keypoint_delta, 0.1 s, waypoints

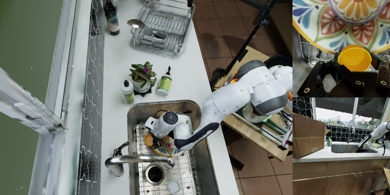R 33 1157 289, -23 97 -6, 25 0 -97, 75. Camera 1219, 0 89 45, 100 0 0

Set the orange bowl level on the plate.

R504481502503500479494499518
